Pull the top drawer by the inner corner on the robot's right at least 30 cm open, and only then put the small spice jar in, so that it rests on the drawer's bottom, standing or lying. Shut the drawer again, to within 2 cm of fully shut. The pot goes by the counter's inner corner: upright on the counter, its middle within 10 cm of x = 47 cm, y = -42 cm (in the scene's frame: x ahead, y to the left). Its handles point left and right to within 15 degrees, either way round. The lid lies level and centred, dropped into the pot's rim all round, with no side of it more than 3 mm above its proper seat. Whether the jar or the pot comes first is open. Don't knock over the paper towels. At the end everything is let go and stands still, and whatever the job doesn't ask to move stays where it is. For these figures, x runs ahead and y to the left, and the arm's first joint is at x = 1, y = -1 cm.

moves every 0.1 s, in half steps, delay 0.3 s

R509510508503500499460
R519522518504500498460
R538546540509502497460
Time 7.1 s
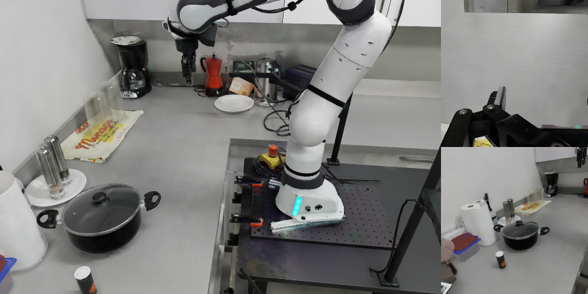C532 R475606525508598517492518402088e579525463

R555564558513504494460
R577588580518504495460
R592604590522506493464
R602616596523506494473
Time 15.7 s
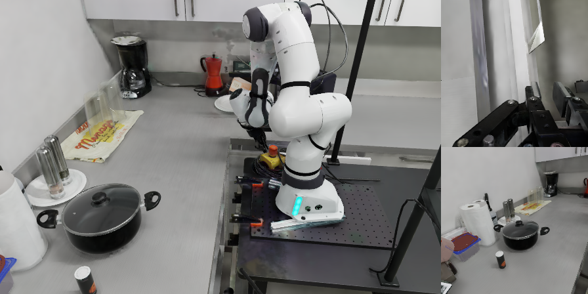C532 R553713578544589511479522405022e545554521

R431484524502486523500
R430488526503484521500
R430490526504484522500
R427492523503484524500
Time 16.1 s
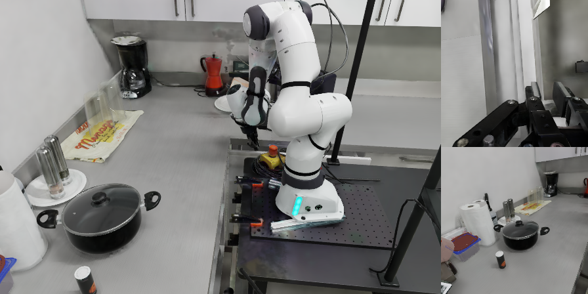C532 R541712582533593515482521404022e545554521

R432496522504484522500
R449498519503486517500
R458502516503488514500
R462504513501488513500
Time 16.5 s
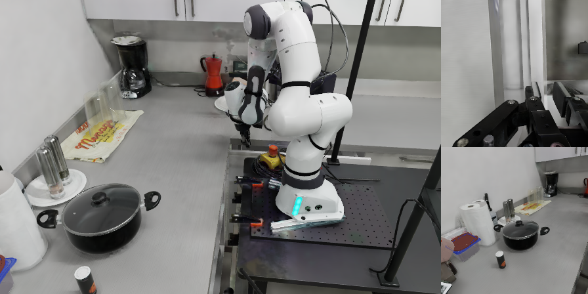C532 R532711584524596518484522404022e545554521

R463506512501488513500
R468506512502490511500
R471506512501490510500
R471506512501490510500
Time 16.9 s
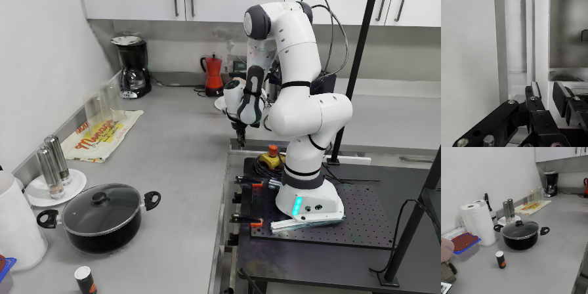C532 R527711586518596520486522404022e546554521

R471504512501490510500
R473504511502490508500
R480504508502492508500
R484504506501492506500
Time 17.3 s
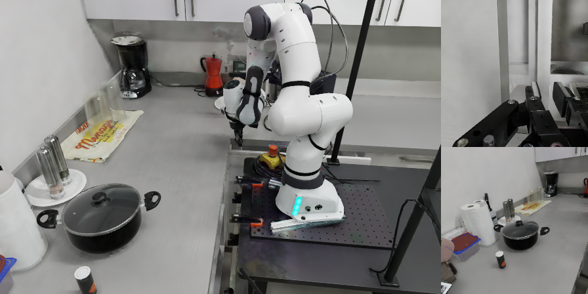C532 R524711587515597520487522403022e546555522

R488504504501492506500
R489502505499492504500
R491502503501492503500
R492502504501494503500
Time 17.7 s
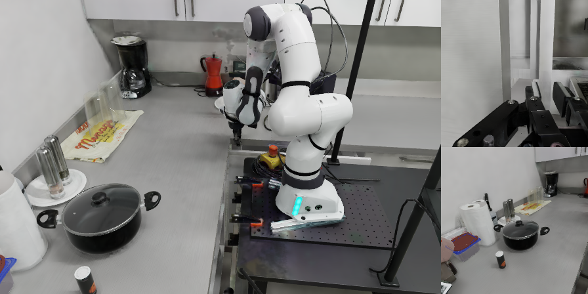C532 R523711587513597521487522403022e546555522

R493502503501494503500
R496502502
hold
hold
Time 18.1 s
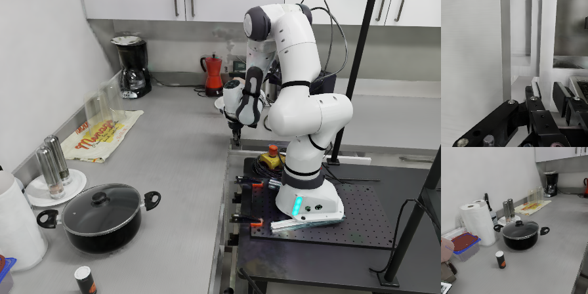C532 R522711588512597521489522403022e546556522

R503500502
hold
hold
hold
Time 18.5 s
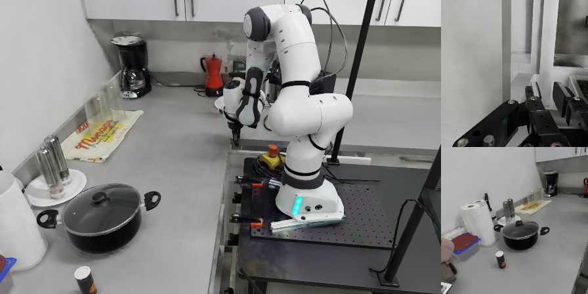C532 R521712588511597521490522403022e546556523

hold
hold
R499516502500500500514
R501532503502502501514
R499546504503502499512
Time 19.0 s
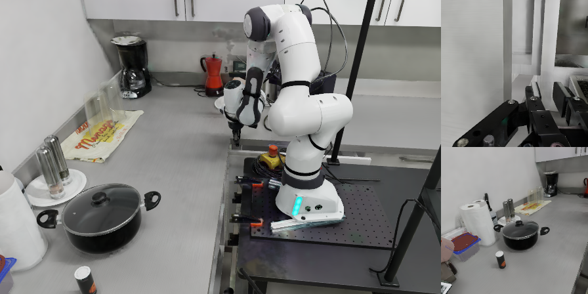C532 R522712588511597521490522403022e545556523

R498556506
R496556507
R496554507
R495544504
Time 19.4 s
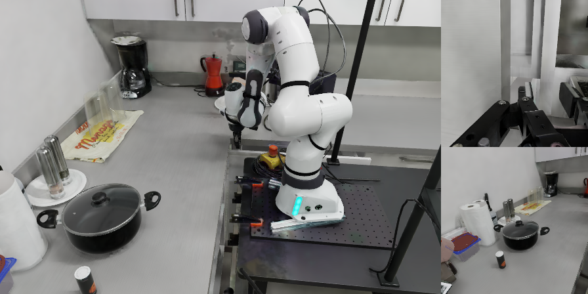C532 R522716588511597521490522403036e543560525

R496536502
R494522494
R494510487
R494502477497502501500
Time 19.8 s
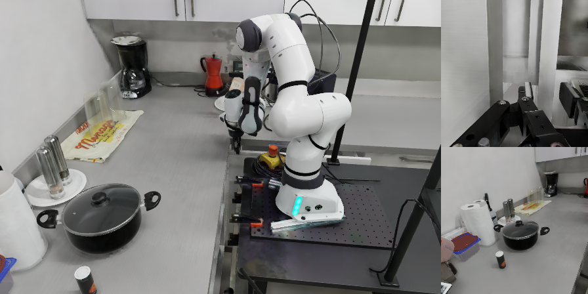C532 R522723588511597521490522403036e539565527

R494496470493502500500
R497494457490502501500
R501494448487502501500
R499492422483502501500
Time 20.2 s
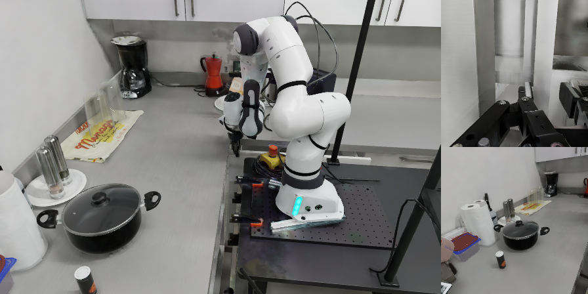C532 R521725587510597521490522403036e538567527

R496492394478502500500
R493490366474502499500
R492490346472500498500
R491490336469500499500
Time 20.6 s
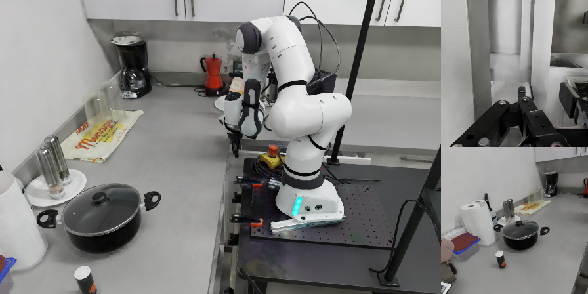C532 R520725585509598518489519402036e541566528

R489488332469500499500
R491488333471500500500
R492488339472498498500
R493488344475498498500
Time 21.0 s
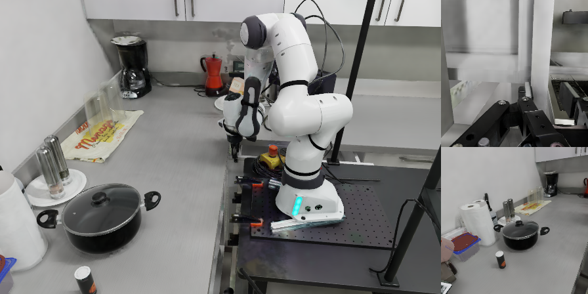C532 R519725570508599508489509401036e544562527

R494486350477500499500
R495486352477500499500
R495484355479500498500
R498484359479500498500
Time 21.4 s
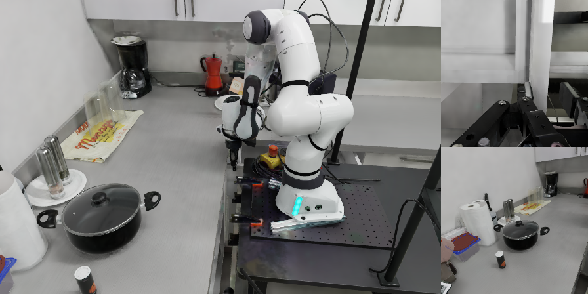C532 R517725553507600498489499401036e545559525

R497484364479500498500
R499484379482500498500
R501484397486500500500
R503464430489500498500
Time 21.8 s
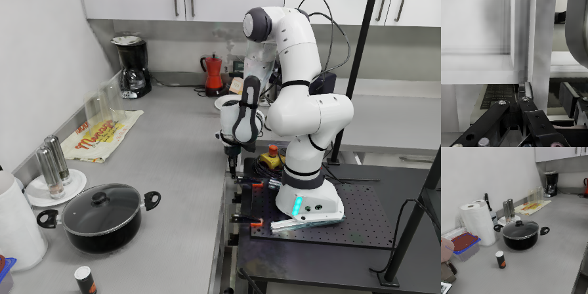C532 R515725538507599490490491401036e545558524

R503442459494502498500
R501404477501502496500
R503370488506500492500
R503348485512498486500
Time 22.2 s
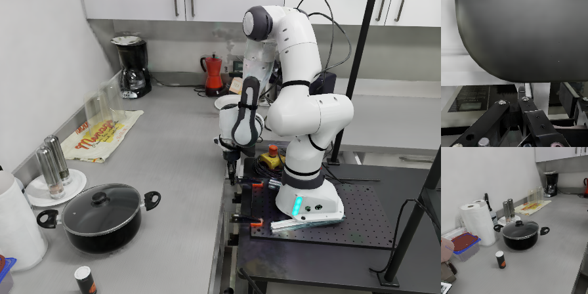C532 R513724528506599484489485402036e546555522

R503336481518496481500
R517374478515496481500
R520414480512496486500
R534454482507498490500
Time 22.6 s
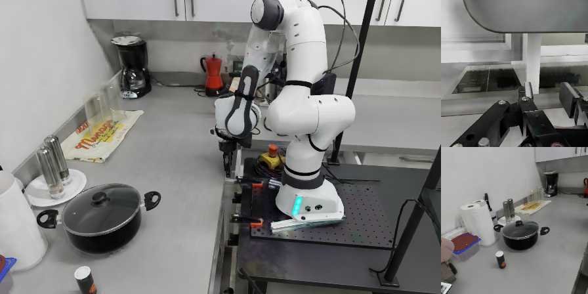C532 R509709528507599487488487402036e550545513

R534480484501498491500
R530490484500498493500
R525492488499500494500
R518490491
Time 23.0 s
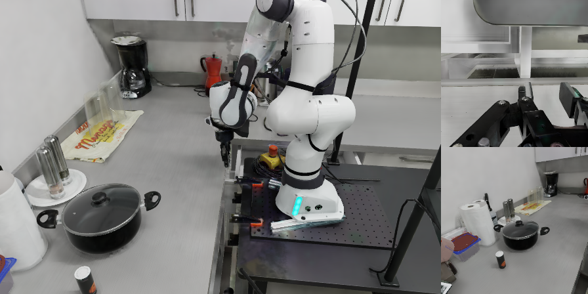C532 R508699527510599492489493401036e551536501

R512490496
R506492499
R503494499
hold
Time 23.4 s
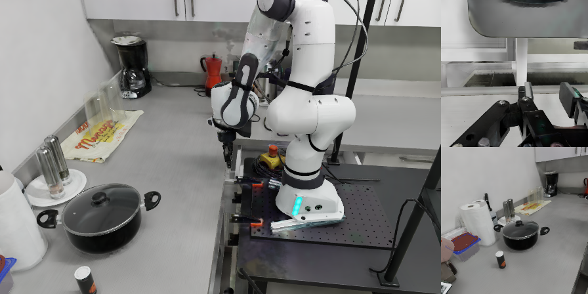C532 R511699526512599491489493401036e551536500

hold
hold
R497502501
R497502501
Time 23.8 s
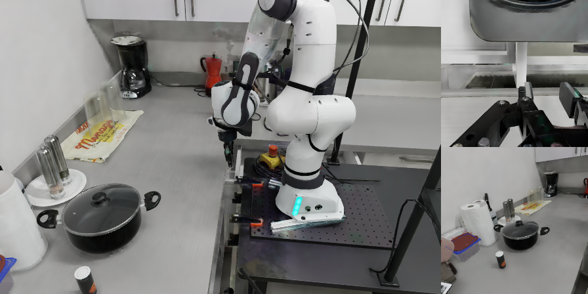C532 R512697525513599492489493401036e552535499

R497502501
R497504501
R497502501
R497502501
R497502501
R497502501
R497502501
R497502501
R497502501
R497502501
R497502501
R497502501
R497502501
R497502501
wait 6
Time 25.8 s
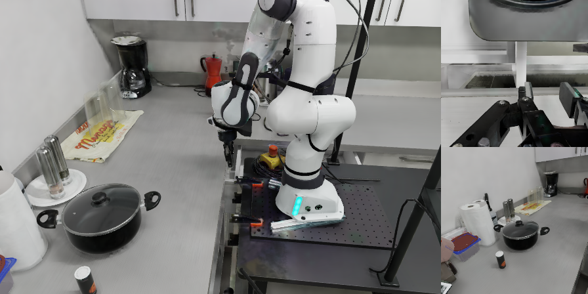C532 R511698525513599492489493401036e551535499

R489492491500500500531
R478484478500500500531
R455464456503498499529
R441446437503498499519
R425422414505498496510
R417404397508498496500
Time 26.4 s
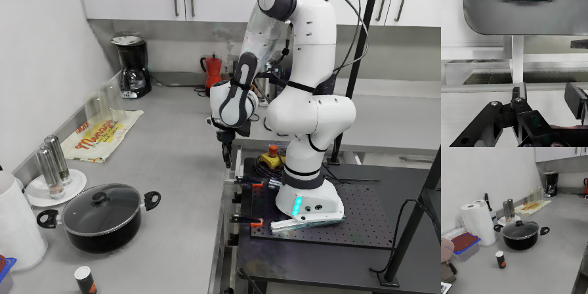C532 R507697523511599490488492401056e550534497

R411398381511498495500
R410400375513496494500
R407414369516496494500
R403428368515498496500
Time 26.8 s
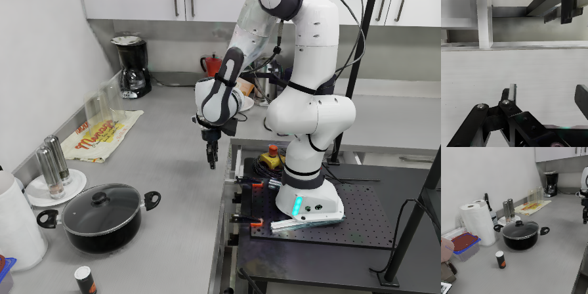C532 R490687507509599487488488401067e548530485

R394444363512502496500
R388458358508506498500
R384466356506506499500
R381474351503506499500
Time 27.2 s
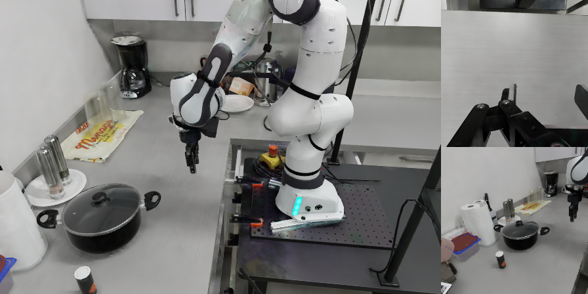C532 R473676485509599493492494401067e545527469

R377478346501506498500
R376482343499506497500e403552592
R374486342499506497500e388564579
R373492344499508497500
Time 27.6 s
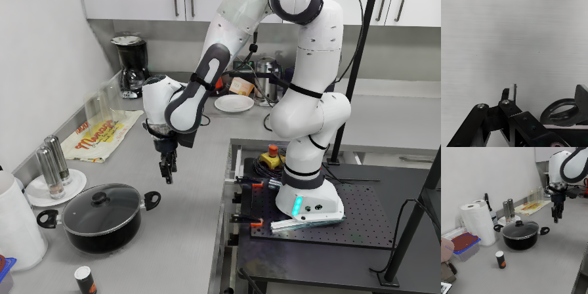C532 R453669459507600497492498400067e538530471

R373500344501508496500
R374510342502506497500
R376520343505506496500
R375528345507506497500
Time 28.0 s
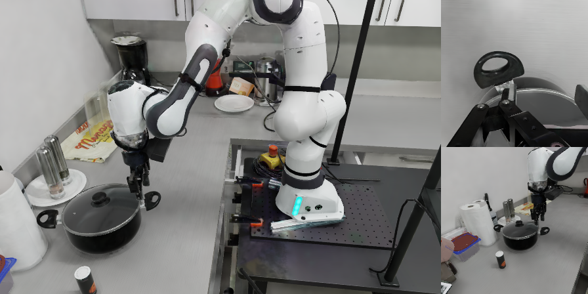C532 R437665437505600496492497400067e526536477

R377536349507506497500
R376540350508506498500
R388542368508506498500
R397540384510506499500
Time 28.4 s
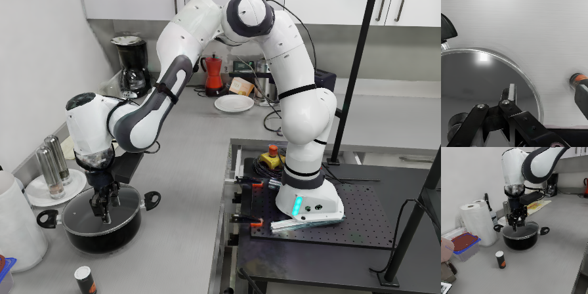C532 R418665409505600495492496400067e507551472

R418534414510506499500
R433526439509504501500
R454518467509504501500
R470510487511504502500
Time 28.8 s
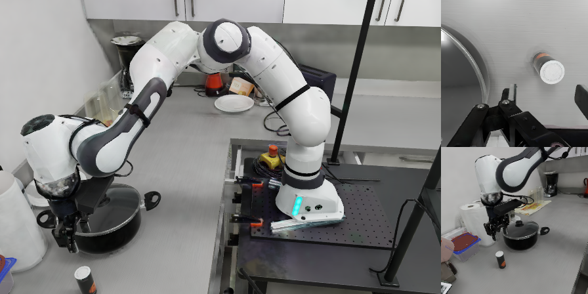C532 R406669391506600496491496400067e496564463

R481506499511504502500
R488504504511504502500
R492502504512502503500
R495504504512502503500
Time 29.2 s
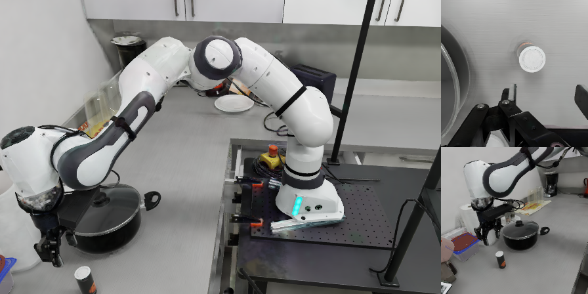C532 R403671388507600495490496401067e492570458

R497502501509502504500
R498502499506502502500
hold
R499500504
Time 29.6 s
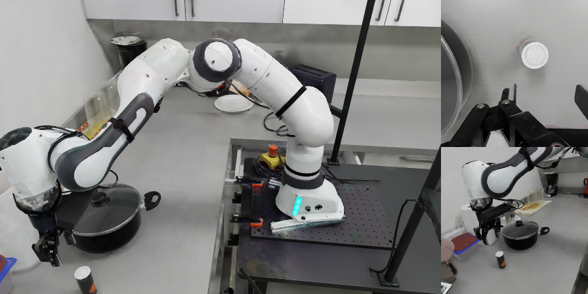C532 R402671388506600499490499401067e492571457

R499500504
hold
hold
hold
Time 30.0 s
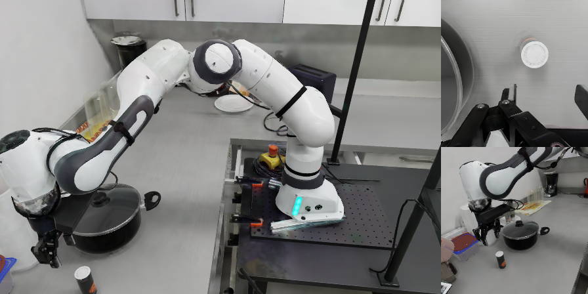C532 R401671388505600500489501401067e492571455

hold
R509512501498500496500
R516524501498500492500
R532548499497500486500
R542568499494500479500
R541582496494500477500
R539590495493500478500
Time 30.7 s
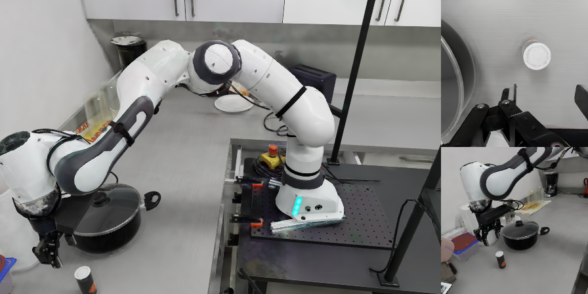C532 R404675389509600501489502401067e491573456

R524588492492498483500
R513584492493498488500
R502568489494498491500
R494556487493498496500
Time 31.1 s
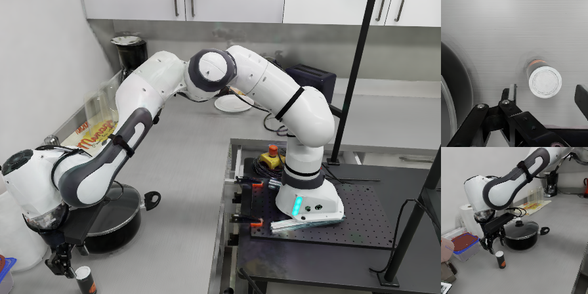C532 R409688390518598501488503401067e488579456

R491532484494496498500
R491516484494496501500
R490504486494496501500
R491500489496496502500
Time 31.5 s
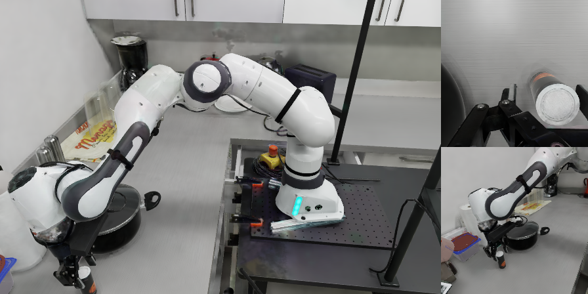C532 R411696390522598500488502401067e487584455

R492500490496496502500
R494500491
R496502492
R497502493
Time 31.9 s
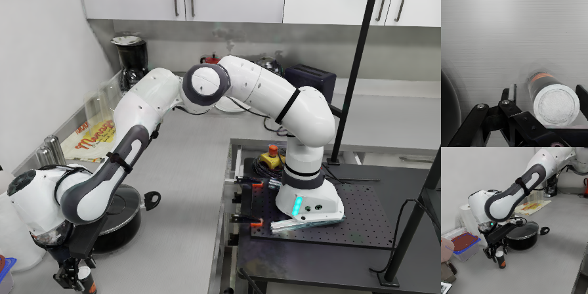C532 R410696389521598500488502401067e487585454

R499500494
hold
hold
hold
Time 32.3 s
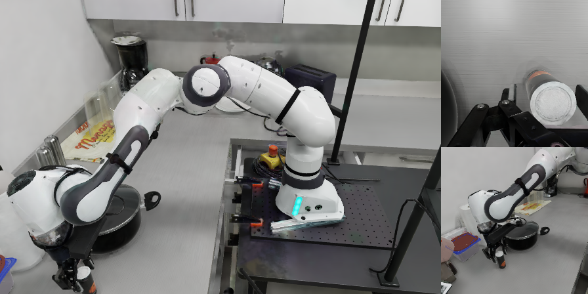C532 R409697388521598499490501401067e487586454

hold
hold
R500500500500500500460
R500500500500500500460
R500500500500500500460
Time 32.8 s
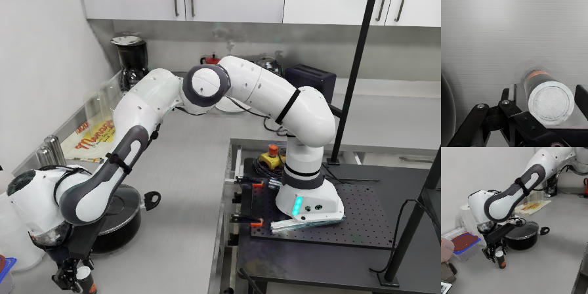C532 R409697388521598498490500401067e487586454

R500500500500500500460
R500500500500500500460
R500500500500500500460
R500500500500500500460
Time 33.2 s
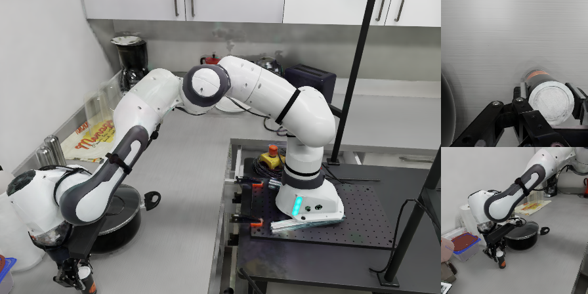C532 R409697388521598498490500401041e487586454

R500500500500500500460
hold
hold
hold
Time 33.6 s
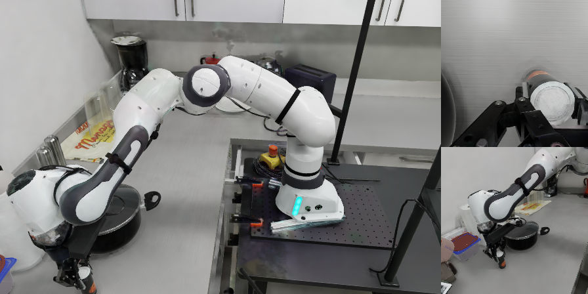C532 R409696388521598498489500401041e487584454

hold
R504484505
R506468509
R511430519
R519392529
R538352554
R559328580
R585326614505498496490
R605336642507498497490
R627382671508496496490
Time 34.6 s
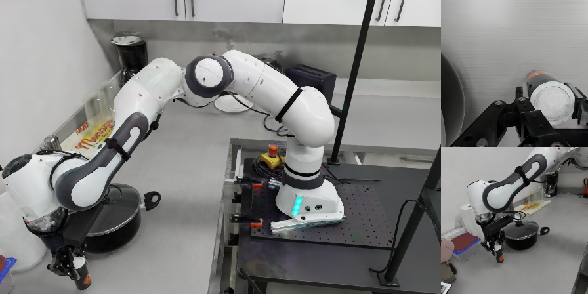C532 R408681391519598495488497401041e490576459

R645426690509496497490
R656466699511496498490
R658492699510498499490
R661502696510498499490
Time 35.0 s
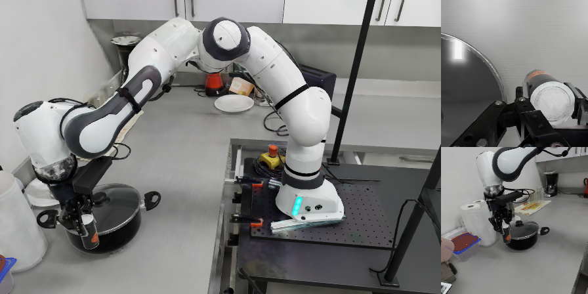C532 R417660410521598494488496401041e502557472

R660504693509498501490
R658506692511498502490
R658510692513498502490
R660518690516498501490
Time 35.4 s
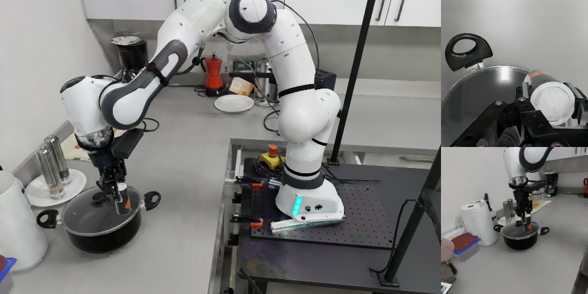C532 R434658437522597492489495401041e520541480

R659524687516498501490
R657532686517498499490
R657536686517498499490
R656538685517500499490
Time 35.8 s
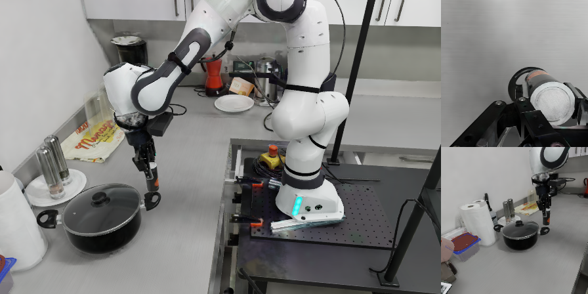C532 R451660464521597490489493401041e537531476

R654540679513500499490
R652540673511500498490
R651540667509498497490
R648542663508498496490
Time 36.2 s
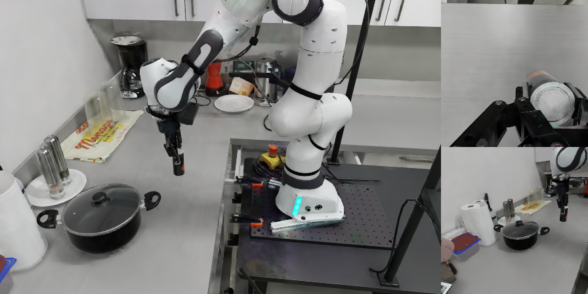C532 R469664491519598494489496401041e546527467

R648542663506498494490
R646544660503496495490
R642548655
R638552650
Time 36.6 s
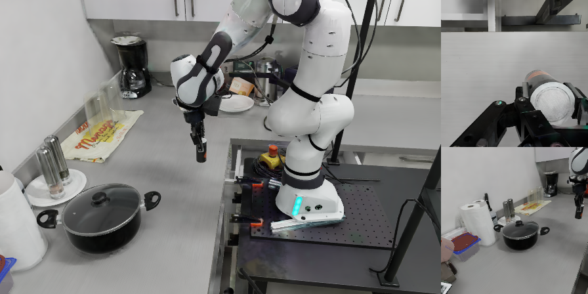C532 R491669521519598497488500401041e550526470

R634554645
R627556645
R622558646
R608584630
